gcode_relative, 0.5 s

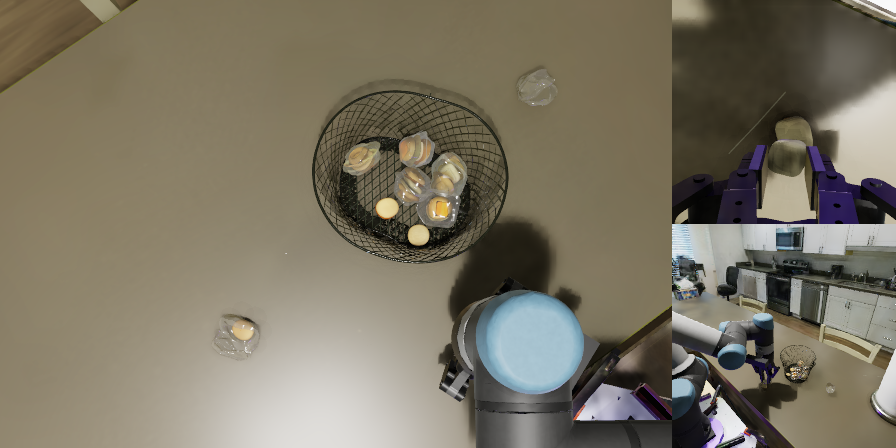R 326 -62 48, 0 0 -100, -38 92 0, 23. Camera 412 60 1004, 10 -7 -99, -57 -82 0

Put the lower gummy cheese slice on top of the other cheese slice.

G91 G1 X0.9 Y-0.3 Z0.8 A0.0 B0.0 C0.0 S23.0
